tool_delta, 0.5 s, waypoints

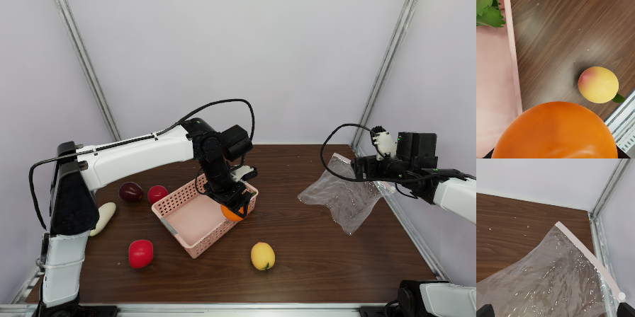R 402 444 534, 2 49 87, 99 -15 6, 95. L -13 493 397, 29 96 -4, 67 -23 -70, 77. Camera 651, 0 63 78, 100 0 0

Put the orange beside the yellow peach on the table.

R500500500500500500500 L583574554493515493495
